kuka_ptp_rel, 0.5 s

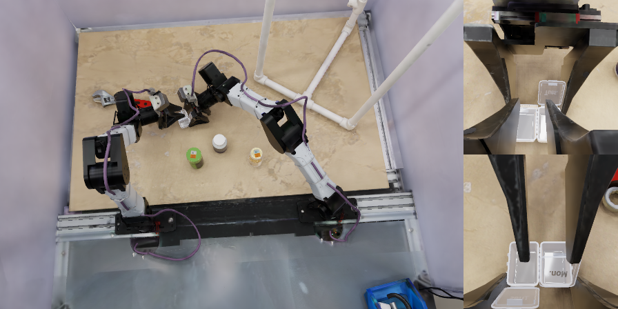R joints 39 147 117 -26 -58 -52, 362 154 23, -30 84 -44, 94 33 -1, 55. L joints 3 103 43 22 69 34, 363 172 77, 33 -92 -23, -94 -35 5, 24. Camera -123 19 1215, 27 -1 -96, -6 -100 -1

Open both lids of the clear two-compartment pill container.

R: PTP_REL {A1 0.03, A2 -0.02, A3 -0.04, A4 0.10, A5 0.06, A6 0.05}
R: GRIP(48.0)
L: PTP_REL {A1 0.08, A2 0.02, A3 -0.14, A4 0.26, A5 -0.18, A6 -0.03}
L: GRIP(23.9)
